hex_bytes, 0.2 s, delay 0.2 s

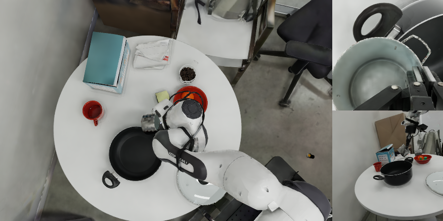R -30 1265 111, -33 93 -15, -7 -18 -98, 6. Camera 1471, 0 99 16, 100 0 0

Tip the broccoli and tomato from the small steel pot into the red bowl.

7768D08178589CA7CCFFF
